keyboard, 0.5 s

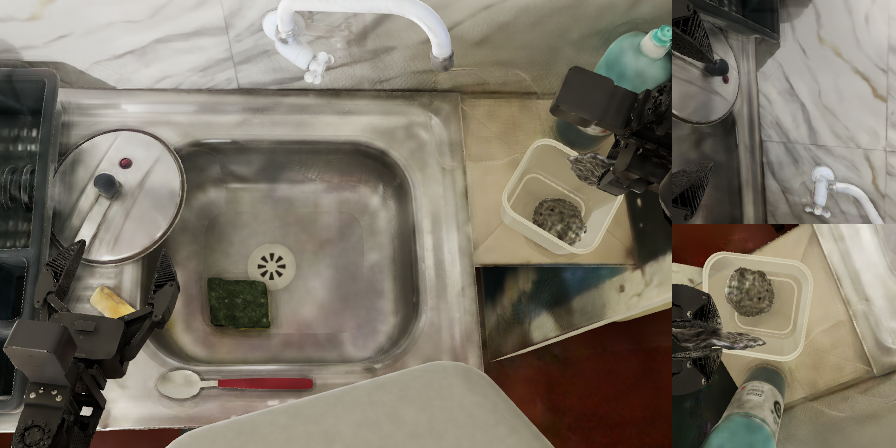R 384 720 319, 11 96 25, 39 -28 88, 18. L -222 723 214, 11 30 95, 99 0 -11, 92. Camera 992, 4 95 31, 100 -4 0

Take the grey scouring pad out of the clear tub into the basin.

R> a53 r36 s2 i3 q8 j1 x7
